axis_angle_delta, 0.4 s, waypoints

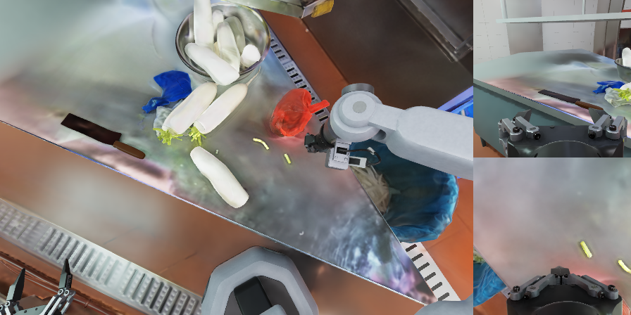R 398 -375 52, 11 -1 -99, 58 82 5, 0. L 420 330 197, 93 -26 -27, -27 -96 1, 90. Camera 282 -60 770, 27 -14 -95, -47 -88 0

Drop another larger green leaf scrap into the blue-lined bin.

right position: 2.3 4.8 -1.0; rotation: -0.15 -0.11 0.98 26.7; gripper: 3.2
